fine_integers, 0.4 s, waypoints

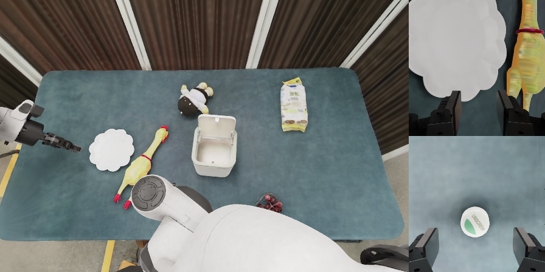R 283 89 68, 0 0 -100, -100 7 0, 60. L 467 428 117, -10 -66 -74, -26 -70 66, 30. Camera 215 -24 845, 39 2 -92, 3 -100 -1
28292,8939,6818,21459,-22911,-5,6011,46698,42801,11653,23808,-3570,6,2993

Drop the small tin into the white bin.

28440,9101,6517,21445,-22922,-72,6005,49673,45854,8006,22827,-684,-121,3025
